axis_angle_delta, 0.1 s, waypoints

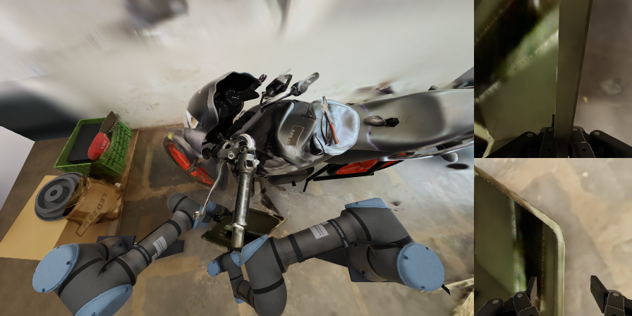R -45 51 226, 12 -27 -96, -93 30 -20, 70. L 247 53 87, -10 -51 -85, 69 58 -43, 11. Camera 80 -19 1567, 44 2 -90, 0 -100 -2

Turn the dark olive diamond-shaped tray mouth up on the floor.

right position: 0.0 0.0 0.0; rotation: -0.89 0.44 0.11 0.3; gripper: 7.0
left position: -0.1 0.1 -0.5; rotation: 0.90 0.15 -0.42 0.2; gripper: 0.0
